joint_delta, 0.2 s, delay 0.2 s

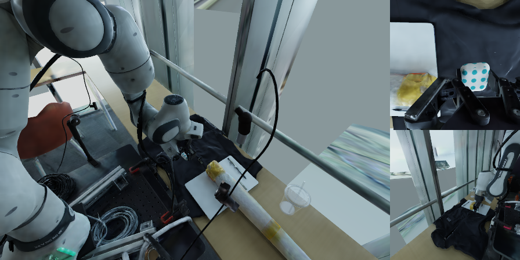R joints 13 30 -3 -138 2 177 8, 501 82 114, 12 1 -99, -1 100 1, 46. Camera 210 -383 804, 43 58 -69, 81 -59 0

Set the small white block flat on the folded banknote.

R565508493523482475511490
